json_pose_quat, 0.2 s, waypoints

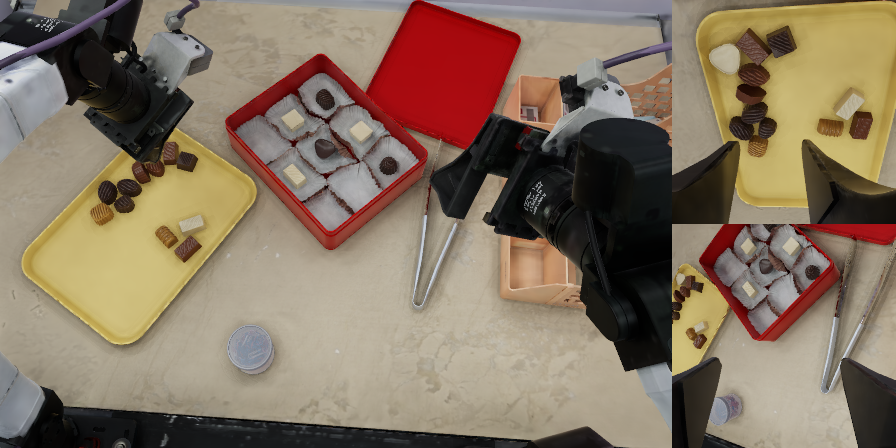R 282 -177 263, 76 34 -56, 8 -90 -43, 87. L 379 237 130, 30 -10 -95, -58 -81 -9, 48. Camera -3 -43 808, 38 2 -92, 7 -100 1
{"right": {"position": [0.282, -0.177, 0.263], "rotation": [0.218, -0.880, 0.058, -0.418], "gripper": 0.087}, "left": {"position": [0.379, 0.237, 0.130], "rotation": [0.003, 0.938, -0.307, 0.160], "gripper": 0.048}}

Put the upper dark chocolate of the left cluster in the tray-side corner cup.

{"left": {"position": [0.373, 0.273, 0.121], "rotation": [0.007, 0.934, -0.309, 0.181]}}
